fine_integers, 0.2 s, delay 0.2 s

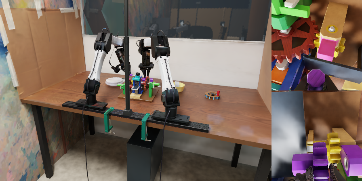R 372 5 138, 10 0 -99, 5 -100 1, 14. L 366 142 144, -20 -50 -84, 96 6 -26, 14. Camera -982 -405 575, 88 32 -36, 34 -94 0
37164,541,13842,31310,839,1607,1352,36568,14236,14417,18806,21346,-7818,1375

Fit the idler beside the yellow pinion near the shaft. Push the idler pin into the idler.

37211,10,14417,31346,421,2152,0,36566,14237,14417,18806,21347,-7819,0
